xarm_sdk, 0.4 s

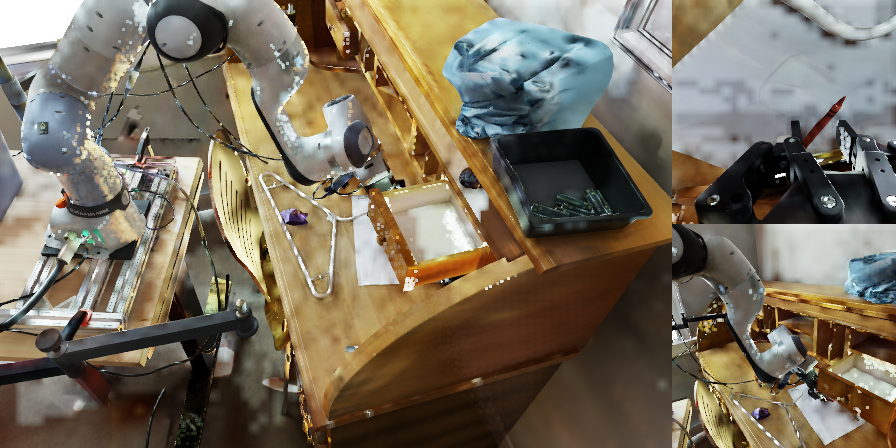R 670 65 18, 45 -28 -85, 52 85 0, 33. Camera 552 -757 1001, -3 64 -77, 100 4 0
arm.set_servo_cartesian([669.8, 65.4, 18.2, 179.9, 32.0, 148.3])
arm.set_gripper_position(333)

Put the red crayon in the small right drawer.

arm.set_servo_cartesian([672.5, 65.6, 15.1, 179.9, 32.0, 148.0])
arm.set_gripper_position(337)
